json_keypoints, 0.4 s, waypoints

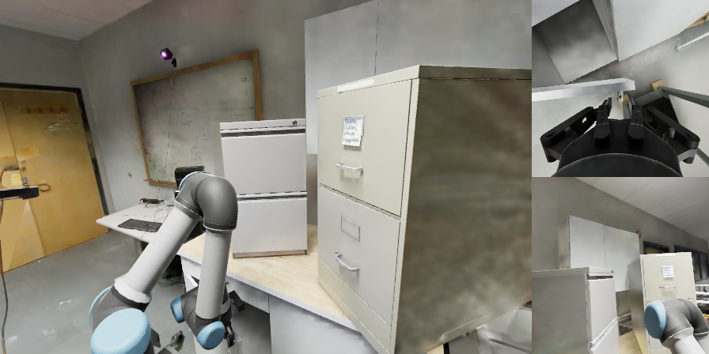R 350 22 -148, 9 -4 -100, -43 -90 0, 36. Camera -184 -544 678, 81 53 -23, 54 -84 -5
{"arm": {"points": [339.6, 27.4, -28.7, 362.3, 47.3, -148.2, 338.3, -3.2, -148.0]}}

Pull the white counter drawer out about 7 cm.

{"arm": {"points": [330.3, 60.8, 37.4, 360.9, 78.2, -80.7, 349.6, 23.5, -78.4]}}
